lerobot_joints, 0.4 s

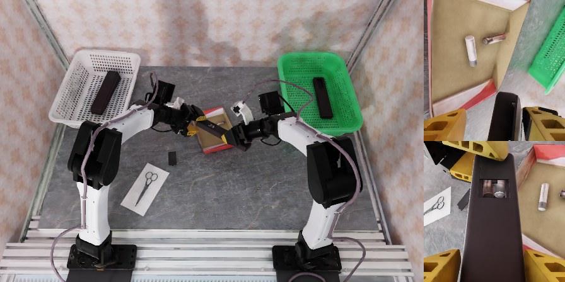R joints 15 107 69 -22 -46 -12, 375 -73 107, 14 79 -60, 70 -51 -51, 47. L joints -17 121 85 -19 40 -64, 430 18 89, 17 -76 -63, 44 -51 74, 45. Camera -140 -20 981, 49 0 -87, 1 -100 0
{"right_j1.pos": 15.4, "right_j2.pos": 106.8, "right_j3.pos": 68.8, "right_j4.pos": -21.6, "right_j5.pos": -46.0, "right_j6.pos": -12.3, "right_grip.pos": 48, "left_j1.pos": -17.1, "left_j2.pos": 120.9, "left_j3.pos": 84.7, "left_j4.pos": -18.6, "left_j5.pos": 40.1, "left_j6.pos": -64.2, "left_grip.pos": 46}

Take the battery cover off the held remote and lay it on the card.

{"right_j1.pos": 15.6, "right_j2.pos": 106.8, "right_j3.pos": 68.5, "right_j4.pos": -22.2, "right_j5.pos": -46.1, "right_j6.pos": -12.4, "right_grip.pos": 0, "left_j1.pos": -15.6, "left_j2.pos": 119.7, "left_j3.pos": 83.8, "left_j4.pos": -17.0, "left_j5.pos": 41.7, "left_j6.pos": -60.9, "left_grip.pos": 66}
